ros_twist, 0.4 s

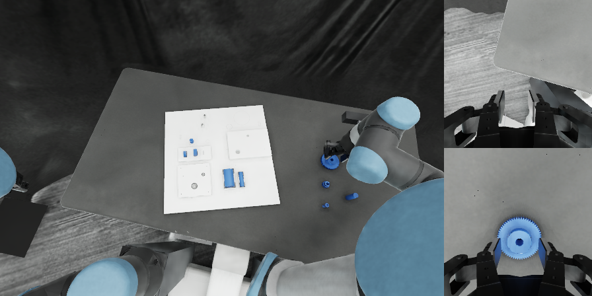R 462 -309 50, 0 1 -100, -1 -100 -1, 44. L 164 506 268, 0 0 -100, 26 -96 0, 29. Camera 143 26 758, 37 7 -93, 18 -98 0

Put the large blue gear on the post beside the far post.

right_twist: {linear: {x: 0.000, y: 0.000, z: -0.011}, angular: {x: 0.00, y: 0.00, z: 0.00}}
right_gripper: {position: 0.044}
left_twist: {linear: {x: 0.000, y: 0.000, z: 0.000}, angular: {x: 0.00, y: 0.00, z: 0.00}}
left_gripper: {position: 0.029}
